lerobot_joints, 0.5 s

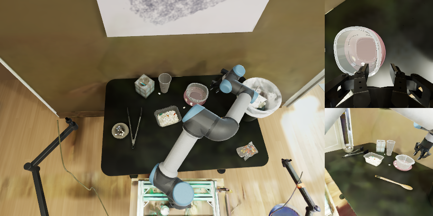R joints -216 -45 64 -104 -73 -20, 726 -274 185, 10 29 -95, -27 -91 -31, 40. Camera -86 140 1496, 45 -2 -89, 0 -100 2
{"j1.pos": -216.0, "j2.pos": -44.9, "j3.pos": 64.1, "j4.pos": -103.8, "j5.pos": -73.0, "j6.pos": -20.0, "grip.pos": 47}

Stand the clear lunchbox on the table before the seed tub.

{"j1.pos": -215.9, "j2.pos": -44.5, "j3.pos": 64.5, "j4.pos": -104.1, "j5.pos": -72.8, "j6.pos": -19.3, "grip.pos": 47}
